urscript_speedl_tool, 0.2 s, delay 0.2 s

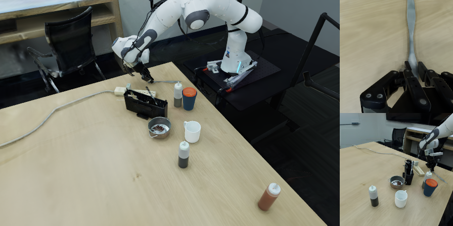R -121 946 1269, 58 81 1, 4 -1 -100, 21. Camera 964, 0 70 71, 100 0 0

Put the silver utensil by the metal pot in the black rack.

speedl(in_tool([0.044, 0.120, -0.199, -0.25, -0.50, -0.44]), a=5)
rq_move(254)
